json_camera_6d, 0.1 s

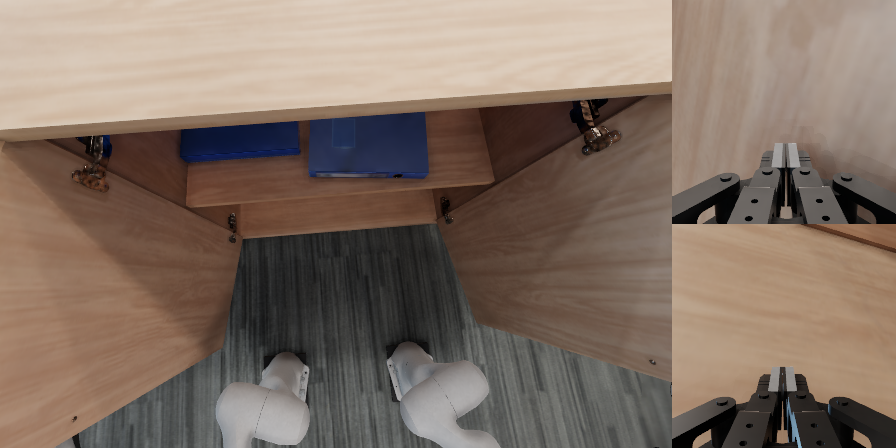R 602 150 578, -81 -54 23, 23 8 97, 1. L -486 242 553, 78 -58 24, 62 66 -42, 1. Camera 1148, 1 -21 -98
{"right": {"position": [0.602, 0.150, 0.578], "rotation": [0.541, -0.839, -0.058, 0.226, 0.078, 0.971], "gripper": 0.001}, "left": {"position": [-0.486, 0.242, 0.553], "rotation": [-0.084, -0.479, -0.874, 0.623, 0.660, -0.421], "gripper": 0.001}}

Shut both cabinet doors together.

{"right": {"position": [0.602, 0.150, 0.578], "rotation": [0.540, -0.839, -0.059, 0.225, 0.076, 0.971], "gripper": 0.000}, "left": {"position": [-0.457, 0.248, 0.551], "rotation": [-0.069, -0.472, -0.879, 0.655, 0.642, -0.397], "gripper": 0.000}}
